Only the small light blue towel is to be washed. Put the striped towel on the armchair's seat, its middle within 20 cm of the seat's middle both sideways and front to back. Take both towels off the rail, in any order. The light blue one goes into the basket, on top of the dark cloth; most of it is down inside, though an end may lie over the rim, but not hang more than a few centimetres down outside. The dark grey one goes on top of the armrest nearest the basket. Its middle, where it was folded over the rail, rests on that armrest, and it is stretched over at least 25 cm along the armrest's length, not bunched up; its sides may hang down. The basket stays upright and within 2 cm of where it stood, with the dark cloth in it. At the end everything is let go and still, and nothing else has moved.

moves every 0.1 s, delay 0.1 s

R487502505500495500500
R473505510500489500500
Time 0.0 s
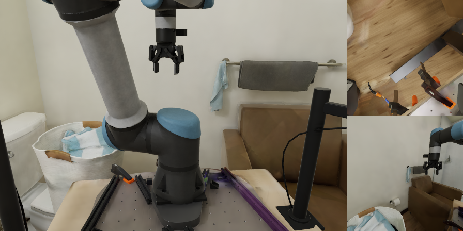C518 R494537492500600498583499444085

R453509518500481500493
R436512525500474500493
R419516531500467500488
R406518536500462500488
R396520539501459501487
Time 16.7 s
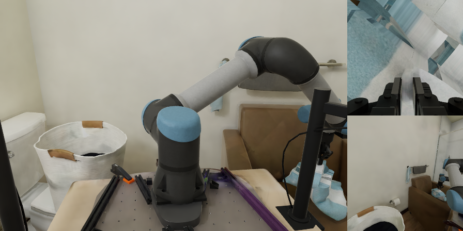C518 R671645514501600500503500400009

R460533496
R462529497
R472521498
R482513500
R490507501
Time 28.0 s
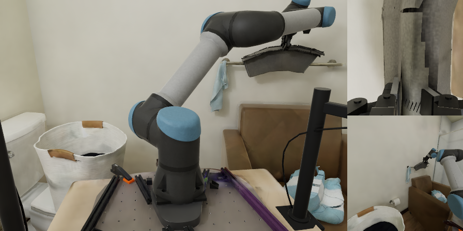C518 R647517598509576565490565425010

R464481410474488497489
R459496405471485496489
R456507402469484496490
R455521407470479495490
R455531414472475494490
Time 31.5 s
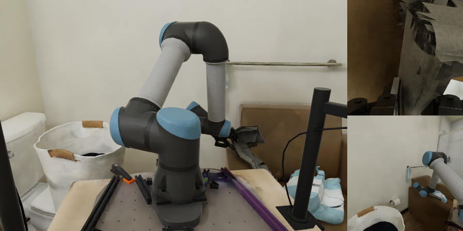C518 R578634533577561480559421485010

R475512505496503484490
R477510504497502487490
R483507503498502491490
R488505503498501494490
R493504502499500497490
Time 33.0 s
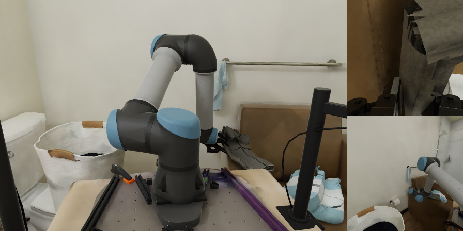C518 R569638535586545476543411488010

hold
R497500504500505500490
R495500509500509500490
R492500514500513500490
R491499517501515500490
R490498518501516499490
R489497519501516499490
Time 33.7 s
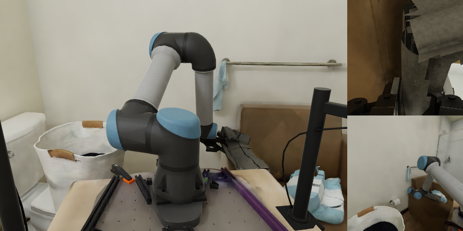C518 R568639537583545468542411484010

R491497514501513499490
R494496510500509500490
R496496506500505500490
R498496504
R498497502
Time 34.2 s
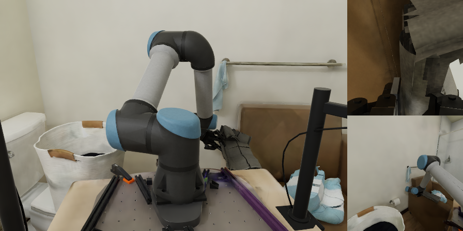C518 R566639541579545458540411479010

R499497502
R499497501
R500498501
hold
hold
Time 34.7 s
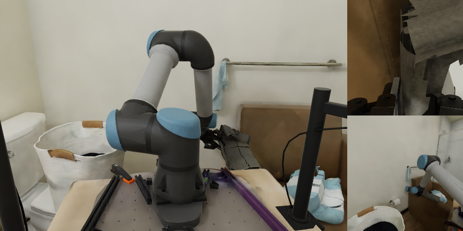C518 R566639541578545457540411478010

hold
hold
hold
hold
hold
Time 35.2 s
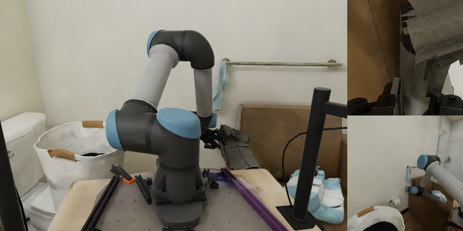C518 R566638542578545458540411478010

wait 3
R501497497490493504490
R502493496479487508490
R503489495470480511490
R504486495463476514490
R504484494460474515490
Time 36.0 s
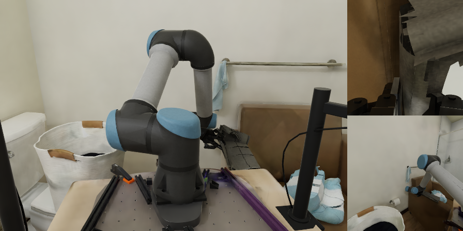C518 R566637541580544459546411494010

R504484494458473516490
R504484494458473516490
R504484495458473516490
R503488496469479512490
R502492497479486509490
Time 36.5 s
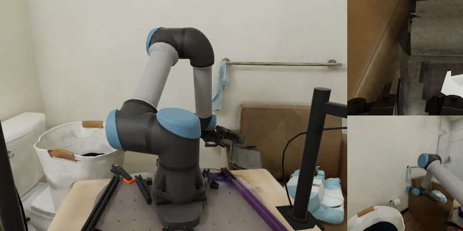C518 R568632539584541464554428544012

R501496498488492505490
R500498498494496503490
R500500498497498502490
R500501498
R500501498
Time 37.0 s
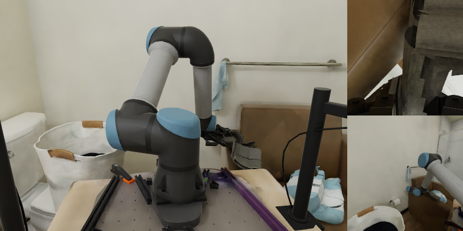C518 R568631539585540466552438558013

R500501498
R499501499
hold
hold
hold
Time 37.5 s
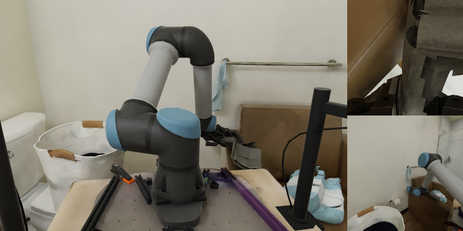C518 R568631539585541467553438558013

hold
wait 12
R500504502510506496490
R500507504520512492490
R499511505529517488490
R499514506536521485490
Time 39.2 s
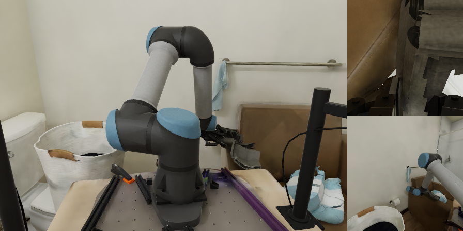C518 R568631539584541466554433552012

R499516507539523483490
R499517507541524483490
R499517508541524483490
R499517508541524483490
R499513506531518487490
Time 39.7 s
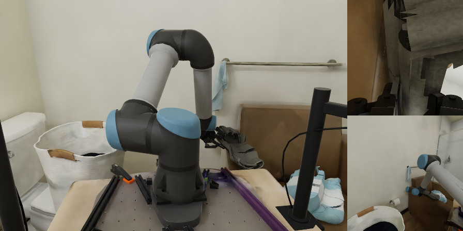C518 R567636541583541462548413509011

R499509505521512491490
R500505503512507495490
R500503502506504497490
R500502502503502499490
R501502502
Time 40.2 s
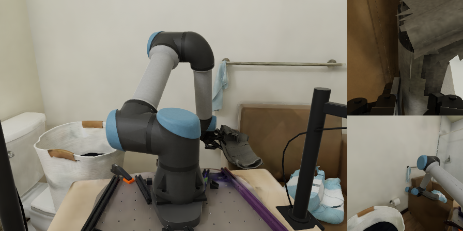C518 R567638542582542461539409484010

R501501501
hold
hold
hold
hold
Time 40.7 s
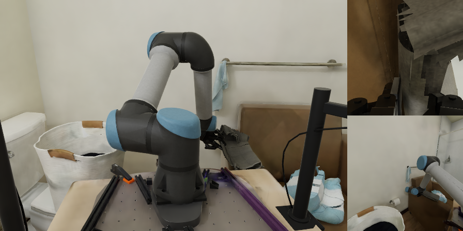C518 R567638542582542461539409482010

hold
hold
hold
R500500500500500500519
R500500500500500500519
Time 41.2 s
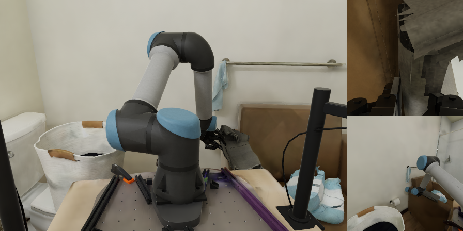C518 R567638542582543461539409482010

R500500500500500500519
R500500500500500500519
R500500500500500500514
hold
hold
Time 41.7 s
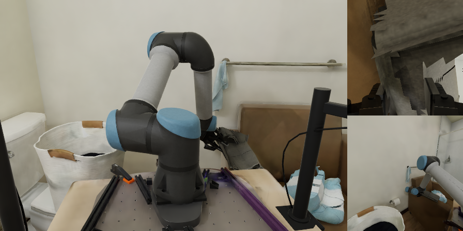C518 R567638542582543461539409482029

hold
hold
hold
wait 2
R502503500500498499518
R504506501500497498518
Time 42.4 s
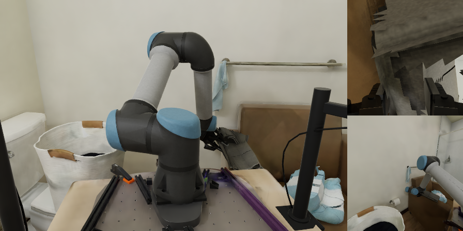C518 R567638542582543461539409482029

R506508501499495497537
R507510501499495497537
R508511501499494497540
R508512501499494497537
R506510500499496498528
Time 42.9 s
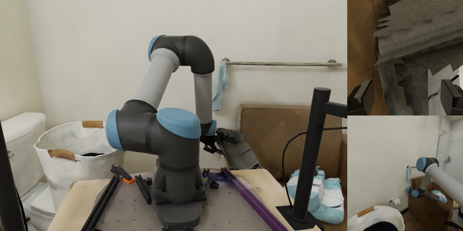C518 R569640543584540464537408484062

R504507500499497498518
R503505499500498499510
R501503499
R501502499
hold
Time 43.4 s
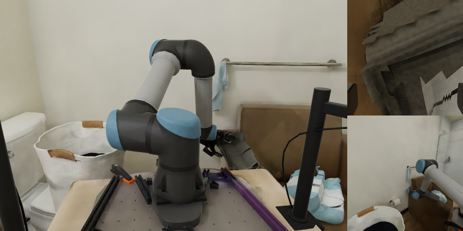C518 R570642543586539467536408486084

hold
hold
hold
hold
hold
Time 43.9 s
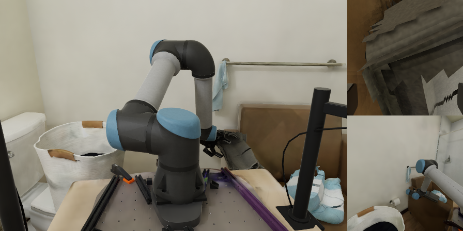C518 R570643543586539467536408486084

hold
R501499506
R501499512
R502499518499499500500
R503500523
R503500526
R503500528500498500500
R503499529
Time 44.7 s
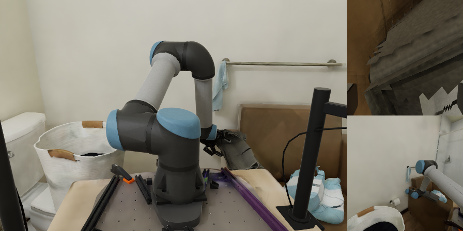C518 R571643547586539467536408487084

R503499529500497500500
R503499529
R503499529
R503499529500497500500
R503499530
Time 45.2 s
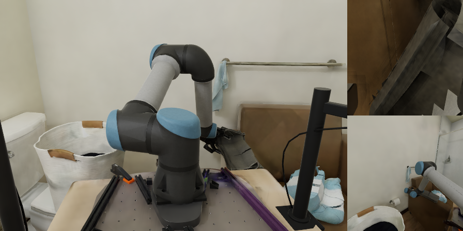C518 R573643555587539469537408488084

R503500530
R503500530500497500500
R503500529
R503499528
R502499522
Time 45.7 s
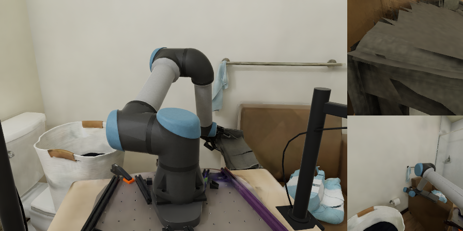C518 R574643563588539471537408489084

R501499515
R500499510
R499499506
R499499504
R498499503
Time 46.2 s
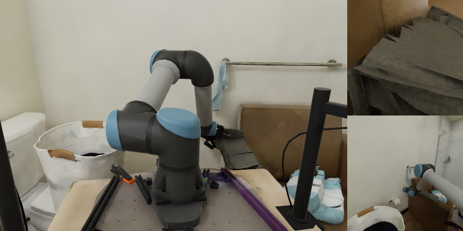C518 R575643567588539472537408489084

R499499503
R499499502
hold
hold
hold
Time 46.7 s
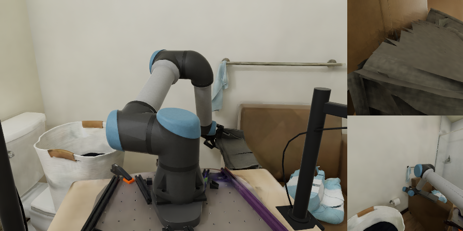C518 R574643568588539472537408489084

hold
R501500506500499500500
R502500512
R503501519500498500500
R503501523
R503501526500498500500
R503501527500498500500
R503500528500497500500
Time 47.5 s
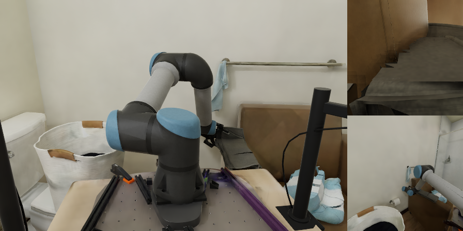C518 R575643574588539474537408490084

R504500528
R504500529
R504500529501498500500
R504501528501498500500
R503501527
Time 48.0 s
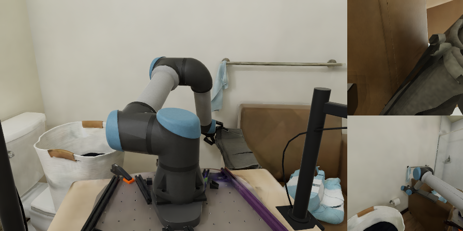C518 R576643582589539476537408490084

R502501520
R502501514
R501501508
R501501504
hold
